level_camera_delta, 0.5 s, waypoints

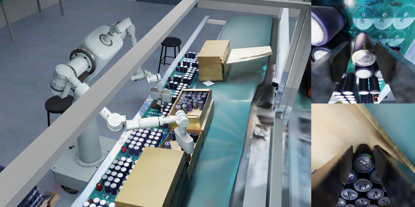R 182 1236 1243, 17 98 -6, 40 -12 -91, 34. L 47 1286 1836, 8 97 24, -94 0 34, 43. Camera 1339, 0 56 83, 100 0 0

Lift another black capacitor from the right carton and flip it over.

R499492501500500500490 L499491500501499500498
